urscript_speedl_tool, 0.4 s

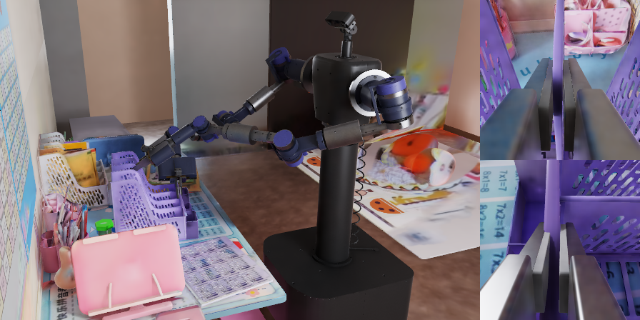R -245 785 1724, 15 65 -75, -98 -3 -21, 5. L -404 641 1651, -82 53 -22, -26 1 97, 5. Camera 881, 0 34 94, 100 0 0

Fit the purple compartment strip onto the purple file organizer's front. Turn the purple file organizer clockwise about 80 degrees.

speedl(in_tool([0.005, 0.000, -0.002, 0.01, 0.00, 0.01]), a=5) # right
rq_move(243) # right
speedl(in_tool([0.000, 0.000, 0.000, 0.00, 0.00, 0.00]), a=5) # left
rq_move(255) # left
